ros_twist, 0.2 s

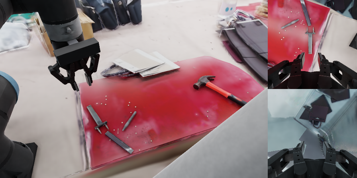R -336 72 -17, 0 0 -100, 51 86 0, 45. L 183 156 187, 0 0 -100, -59 81 0, 32. Camera -174 -13 534, 69 3 -72, 3 -100 -2

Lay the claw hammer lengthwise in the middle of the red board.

right_twist: {linear: {x: 0.198, y: -0.099, z: 0.069}, angular: {x: -0.01, y: 0.00, z: -0.53}}
right_gripper: {position: 0.045}
left_twist: {linear: {x: 0.000, y: 0.000, z: 0.000}, angular: {x: 0.00, y: 0.00, z: 0.00}}
left_gripper: {position: 0.032}
